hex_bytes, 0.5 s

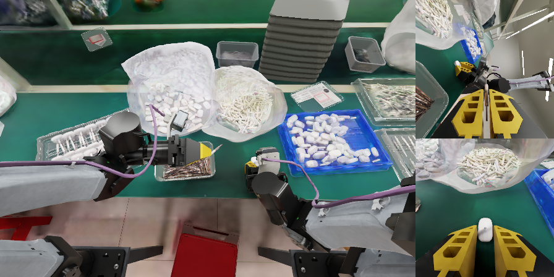R 140 534 203, -10 50 86, 99 -1 12, 21. L -11 399 183, 99 15 8, 17 -95 -27, 5. Camera 546, -1 88 48, 100 2 0

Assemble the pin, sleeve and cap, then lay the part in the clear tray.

9BE7FC6F57CC8466B9D65800800800800800800FFF
